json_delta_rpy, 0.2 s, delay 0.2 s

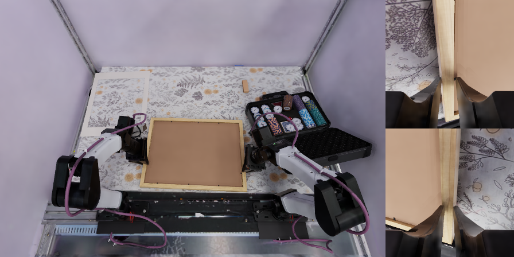R 169 -190 28, 23 29 -93, -2 -95 -30, 14. L 206 240 25, 18 -27 -95, -6 -96 27, 20. Camera -176 8 954, 50 2 -86, 1 -100 -2

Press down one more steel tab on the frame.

{"right": {"position": {"x": -0.8, "y": -4.2, "z": -2.1}, "rotation": {"roll": 0.3, "pitch": -0.2, "yaw": -0.1}, "grip": 0.14}, "left": {"position": {"x": 1.3, "y": 1.5, "z": -3.1}, "rotation": {"roll": 4.9, "pitch": 2.3, "yaw": -0.4}, "grip": 0.21}}
